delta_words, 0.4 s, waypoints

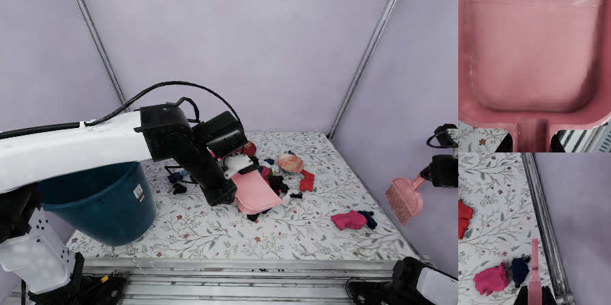R 503 322 289, 20 77 61, 97 -9 -21, 7. L -11 365 261, 33 93 16, 45 -1 -89, 25. Camera 579, -1 64 77, 100 1 0

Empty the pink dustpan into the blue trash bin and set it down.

R left 21 down 47 tipnear 2 ccw 9 tipright 12 close 7 L right 69 down 36 near 13 tipaway 1 cw 6 tipright 1 close 25
